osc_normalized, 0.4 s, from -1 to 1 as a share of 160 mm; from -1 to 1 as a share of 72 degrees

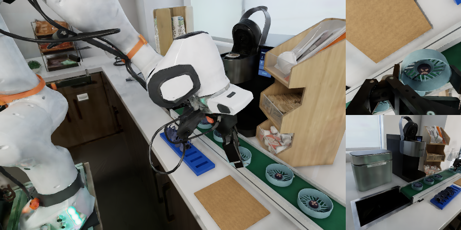R 444 -266 103, 25 -23 -94, 68 73 0, 67. Camera 95 -566 488, 41 77 -48, 85 -52 -10

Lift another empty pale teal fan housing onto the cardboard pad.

[-0.242, -0.123, -0.046, -0.003, 0.000, -0.369, 0.37]
